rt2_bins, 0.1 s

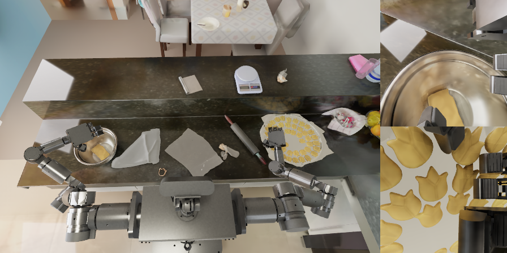R 500 -608 20, 16 -27 -95, -79 54 -29, 26, tips -59 -73 131, -67 -110 133, -38 -117 124, -6 -90 63. L 455 558 195, 13 35 -93, 87 -49 -6, 74, tips -58 71 137, -72 152 129, -52 181 130, -11 105 32. Camera -102 6 1257, 50 -3 -86, -4 -100 2

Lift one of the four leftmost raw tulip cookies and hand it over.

0 128 128 128 128 128 128 203 128 128 128 128 128 128 128 128 128 128 128 128 128 128 128 128 128 128 105 128 128 128 128 128 128 128 128 128 128 128 128
